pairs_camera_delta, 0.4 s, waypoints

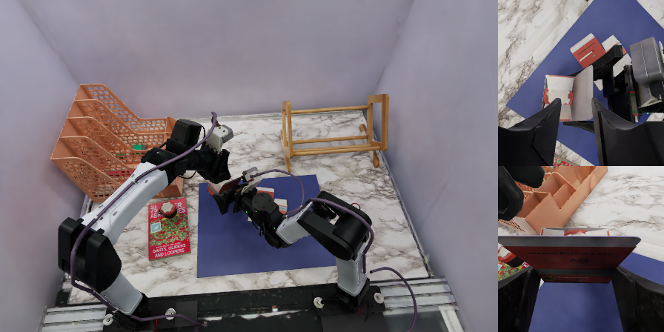R -73 83 949, -65 -58 49, 74 -33 59, 81. L -76 17 870, 65 2 76, 66 47 -58, 37. Camera 934, -2 -56 -83

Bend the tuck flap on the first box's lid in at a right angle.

R: rotation rx=+0.1 ry=+0.1 rz=-0.1 grip=-12 | L: position x=+13 y=+3 z=+7 rotation rx=-6.6 ry=+1.2 rz=+0.8 grip=+1
